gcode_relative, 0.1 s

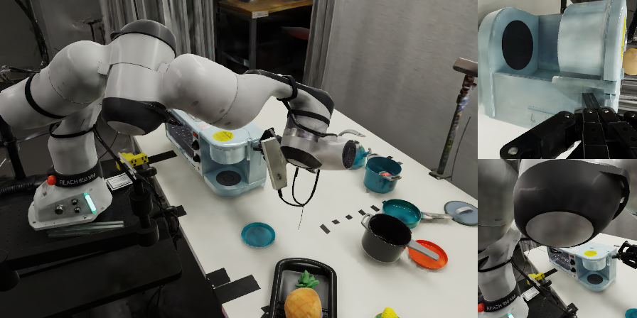R 506 -84 186, -24 88 -40, -9 39 92, 0. Camera 54 -949 805, 34 76 -56, 91 -41 0

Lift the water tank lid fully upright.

G91 G1 X0.1 Y1.7 Z0.3 A0.0 B-0.1 C0.2 S0.4
